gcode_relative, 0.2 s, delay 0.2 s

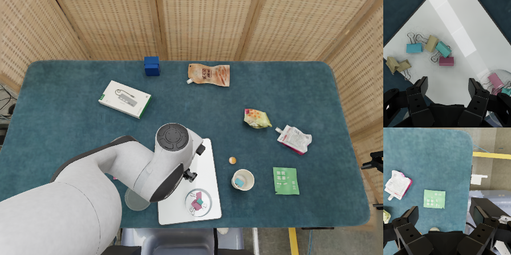R 299 -485 302, 0 0 -100, -100 -8 0, 85. L 360 5 84, -4 -1 -100, -59 -81 3, 64. Camera 218 -25 869, 36 -1 -93, 3 -100 2

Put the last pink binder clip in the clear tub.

T2 G91 G1 X0.2 Y0.2 Z0.9 A0.0 B0.0 C0.0 S63.1
